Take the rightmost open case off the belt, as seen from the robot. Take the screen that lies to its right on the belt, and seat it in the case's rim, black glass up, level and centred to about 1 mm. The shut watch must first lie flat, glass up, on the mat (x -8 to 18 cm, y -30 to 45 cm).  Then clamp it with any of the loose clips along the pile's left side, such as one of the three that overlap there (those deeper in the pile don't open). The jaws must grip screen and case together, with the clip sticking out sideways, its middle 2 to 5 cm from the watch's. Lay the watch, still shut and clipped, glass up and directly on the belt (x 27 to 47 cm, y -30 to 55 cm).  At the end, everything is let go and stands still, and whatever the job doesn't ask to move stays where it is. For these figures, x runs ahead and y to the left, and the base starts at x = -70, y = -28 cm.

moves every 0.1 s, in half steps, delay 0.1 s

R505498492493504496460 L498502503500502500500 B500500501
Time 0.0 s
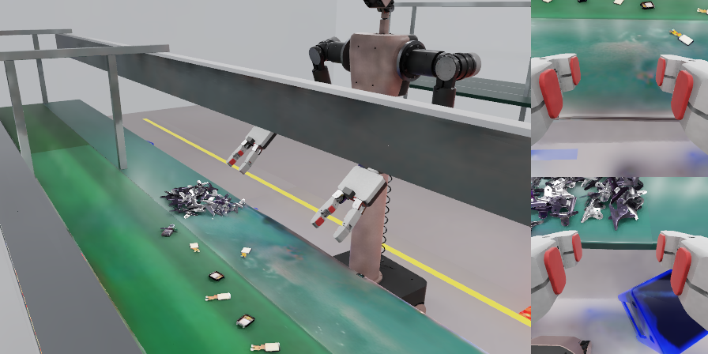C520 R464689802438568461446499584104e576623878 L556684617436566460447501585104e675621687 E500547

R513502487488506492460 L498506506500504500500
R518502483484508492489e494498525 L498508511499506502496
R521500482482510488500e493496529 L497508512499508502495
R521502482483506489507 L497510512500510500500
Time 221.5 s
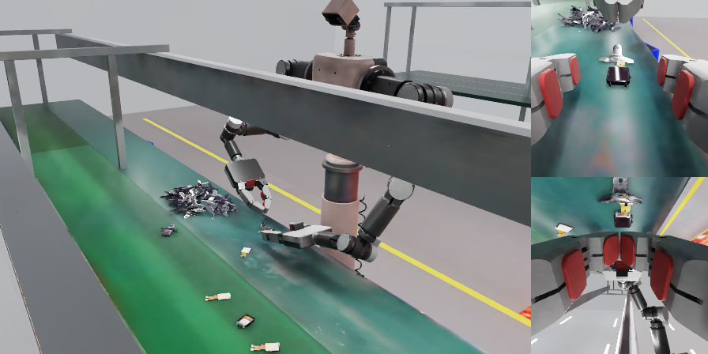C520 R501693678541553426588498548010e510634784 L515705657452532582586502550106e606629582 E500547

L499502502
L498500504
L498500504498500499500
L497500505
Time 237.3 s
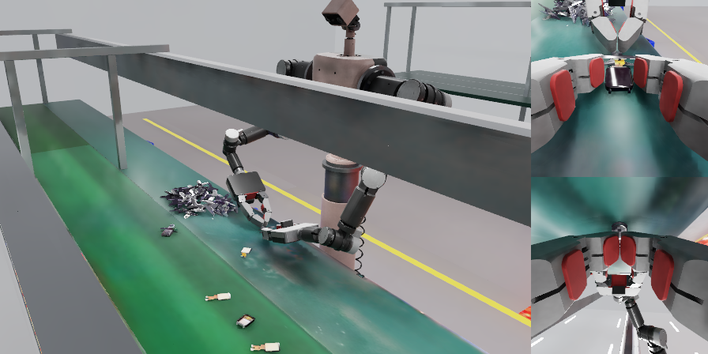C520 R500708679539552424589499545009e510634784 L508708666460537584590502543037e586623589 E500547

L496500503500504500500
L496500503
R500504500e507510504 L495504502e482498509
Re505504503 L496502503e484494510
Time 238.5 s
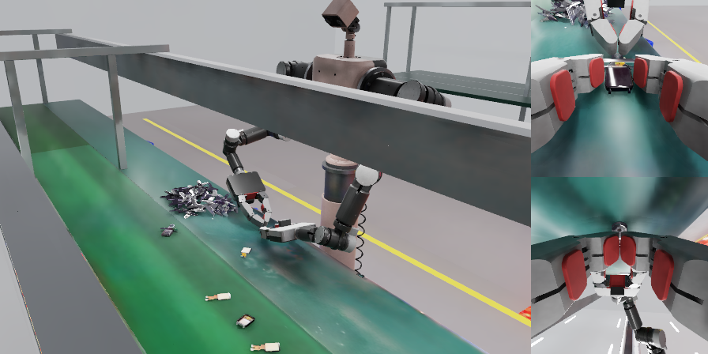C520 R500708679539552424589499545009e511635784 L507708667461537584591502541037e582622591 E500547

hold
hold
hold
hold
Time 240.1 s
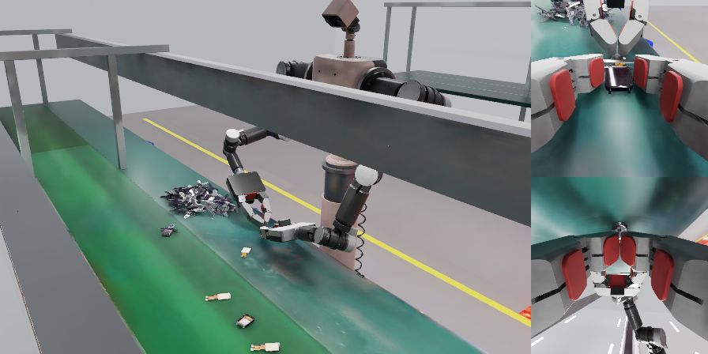C520 R500708679539552424589499545009e511635784 L507708667461537584591502541037e582622591 E500547

L497500505
L497500505
L498500504
L498502504
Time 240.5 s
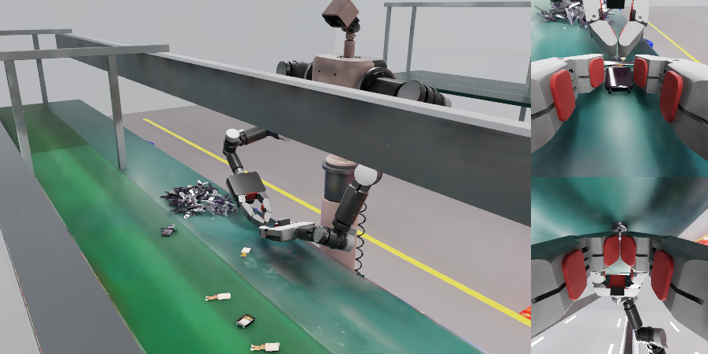C520 R500708679539552424589499545009e511635784 L507708668461537584591502541037e582622592 E500547

L497502505
L498500504
L498500504
L496502503
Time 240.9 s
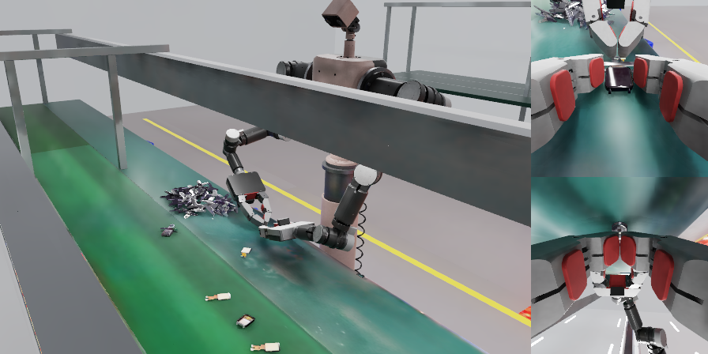C520 R500708679539552424589499545009e511635784 L506708669461537584591502541037e581622592 E500547

L496500503
L500500500
L500500500
hold
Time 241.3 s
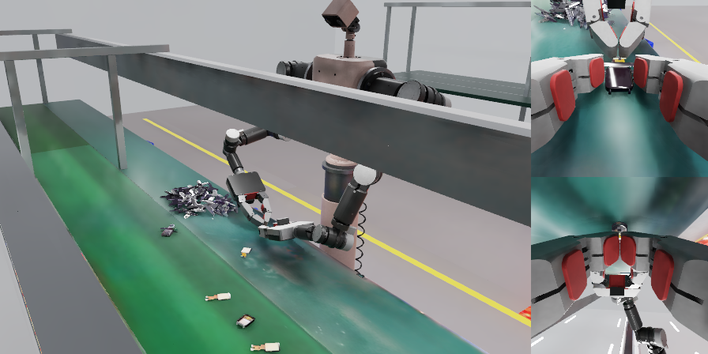C520 R500708679539552424589499545009e511635784 L506708669461537584591502541037e581622592 E500547

hold
L499500502
hold
L499500502
L498500504
L498500504
L498500504
hold
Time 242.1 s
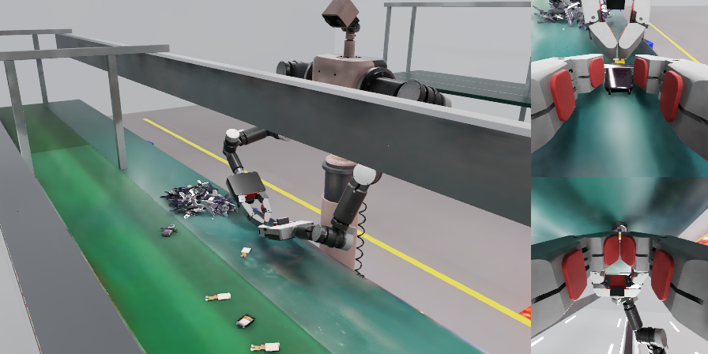C520 R500708679539552424589499545009e511635784 L506708670461537584591502541037e581622593 E500547

hold
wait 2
R500500500
hold
R500496500
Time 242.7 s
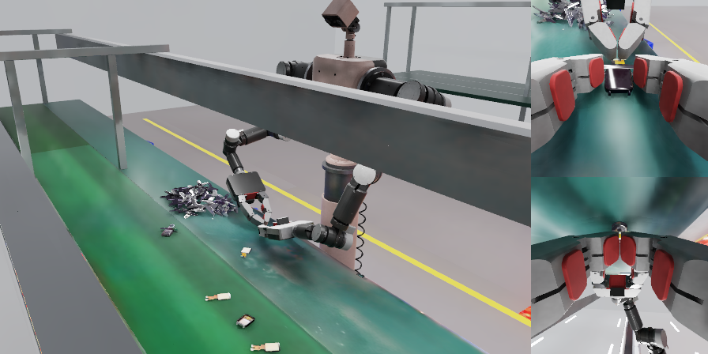C520 R500708679539552424589499545009e511635784 L506708670461537584591502541037e581622593 E500547

R500494500
R500494500
R500492500
R500492500
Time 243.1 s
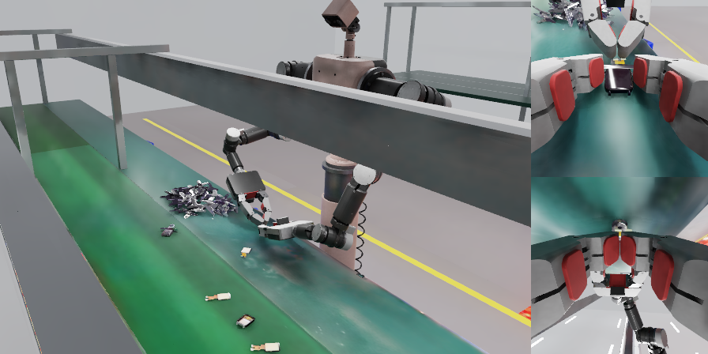C520 R500707679539552424589499545009e512635784 L506708671461537584591502541037e581622593 E500547

R500492500
R501486498500502500507
R500480500498502499507
R502482501491500495518
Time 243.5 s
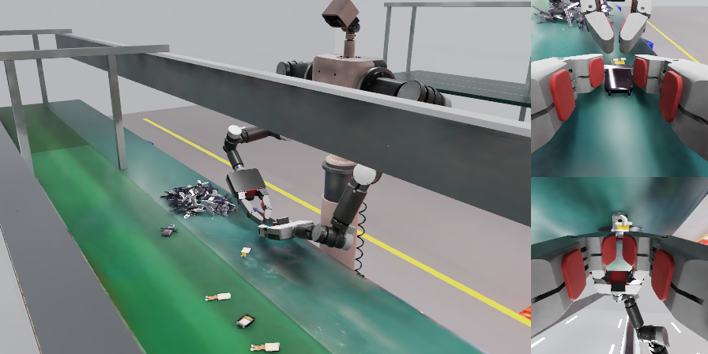C520 R501704679539552424590499544014e512635785 L506708671461537584591502541037e581622593 E500547

R499484502484500492519
R496488503480500490517
R496494503479500489512
R495496502485500490500
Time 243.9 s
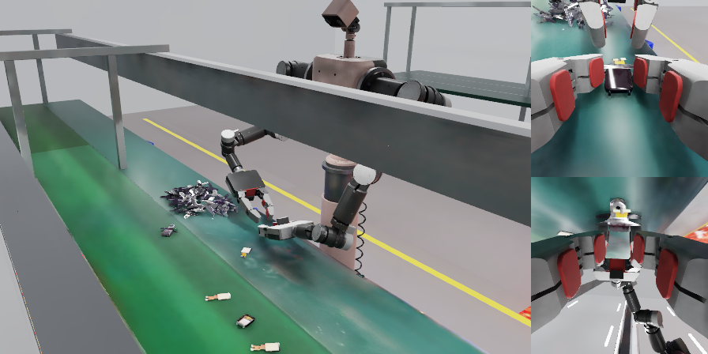C520 R501701680542537417589500545047e507633785 L506708671461537584591502541037e581622593 E500547

R496496500490502493500
R498498499495502497500
hold
hold
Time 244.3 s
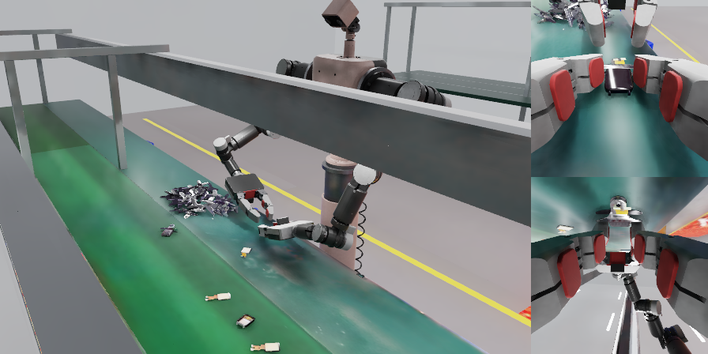C520 R500700680543532416589499545046e501630783 L506708670461537584591502541037e581622593 E500547

hold
hold
hold
hold
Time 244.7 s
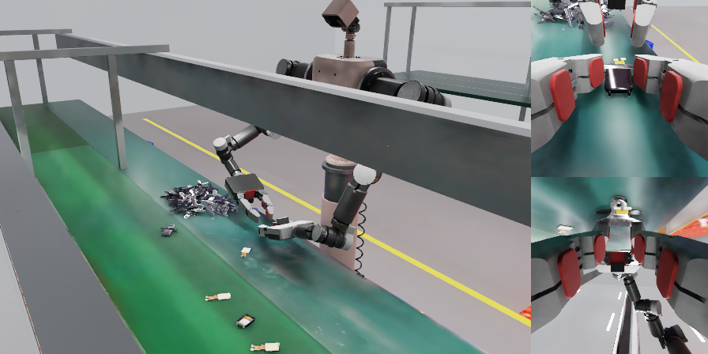C520 R500700680543532416589499545046e501630783 L506708670461537584591502541037e581622593 E500547

hold
hold
hold
L501500498500500500540
L502498496500500500540
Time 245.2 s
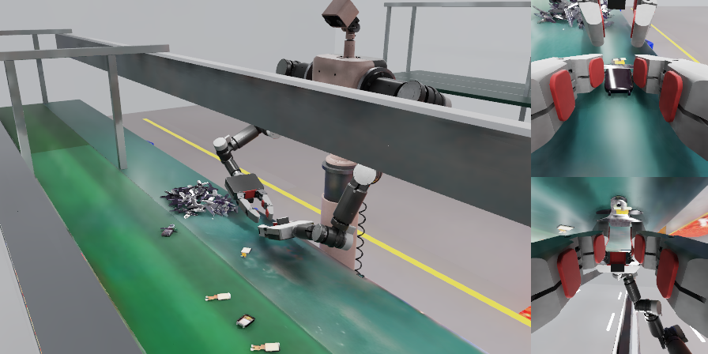C520 R500701680543532416589499545045e501630783 L506708670461537584591502541064e581622593 E500547

L503498495500500500511
L500500496
hold
hold
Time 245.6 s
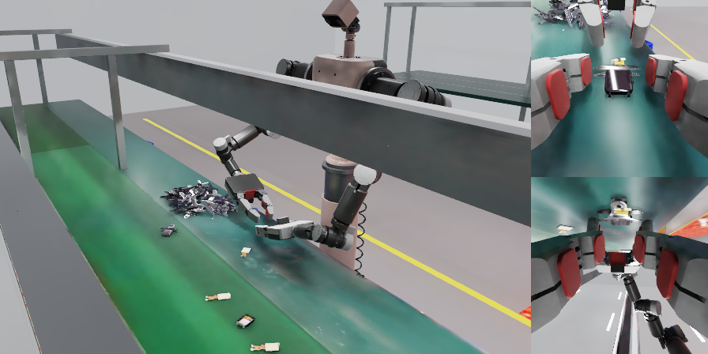C520 R500700680543532416589499545045e501630783 L506707670461537584591502541075e581622593 E500547

hold
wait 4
Le504502497
L503498499503498499500e513508493
L506496497505498498500e524514488
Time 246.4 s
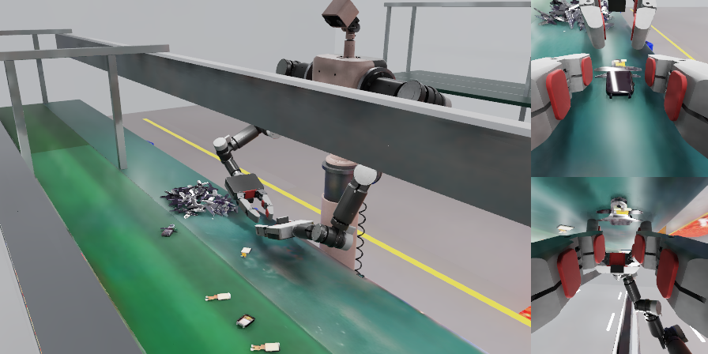C520 R500701680543532416589499545045e501630783 L506706670461536585591501541076e583623591 E500547

L506496492504496497500e536520483
L510494489504496497500e548524478
L512490481505494498500e550524481
L511486474503492499500e558524479
